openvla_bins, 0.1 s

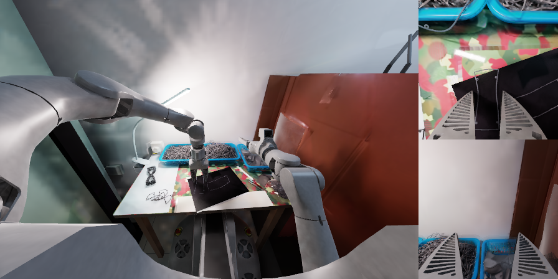R 248 -7 704, -1 -29 96, 100 -1 0, 119. L -55 240 695, 1 87 50, 100 -2 3, 58. Base. Camera 573, 0 -87 -50

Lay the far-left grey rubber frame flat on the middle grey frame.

128 128 128 128 128 128 253 128 128 128 128 128 128 121 128 128 128
